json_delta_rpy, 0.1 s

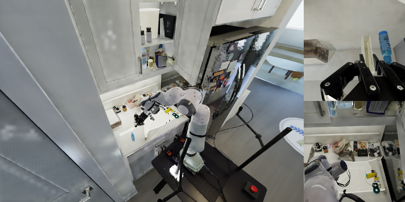R 499 231 116, 15 73 -66, -98 21 1, 23. Camera -170 600 1099, 56 -49 -66, -66 -75 0

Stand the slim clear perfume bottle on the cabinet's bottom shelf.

{"arm": {"position": {"x": 6.7, "y": -9.5, "z": 22.9}, "rotation": {"roll": 0.0, "pitch": -0.1, "yaw": -1.2}, "grip": 0.00}}
